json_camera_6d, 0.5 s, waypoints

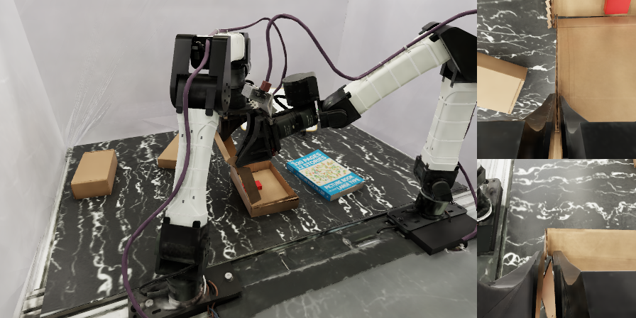R 0 -3 652, -91 38 -16, -33 -44 84, 12. L -35 -65 827, 6 84 54, 26 51 -82, 1. Camera 506, 0 -86 -51
{"right": {"position": [0.000, -0.003, 0.652], "rotation": [-0.245, -0.817, -0.522, -0.327, -0.438, 0.838], "gripper": 0.012}, "left": {"position": [-0.035, -0.065, 0.827], "rotation": [0.964, -0.189, 0.187, 0.259, 0.513, -0.818], "gripper": 0.001}}

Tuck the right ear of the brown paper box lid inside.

{"right": {"position": [-0.003, -0.007, 0.649], "rotation": [-0.234, -0.827, -0.512, -0.327, -0.429, 0.842], "gripper": 0.000}, "left": {"position": [-0.033, -0.066, 0.827], "rotation": [0.962, -0.210, 0.173, 0.259, 0.512, -0.819], "gripper": 0.030}}
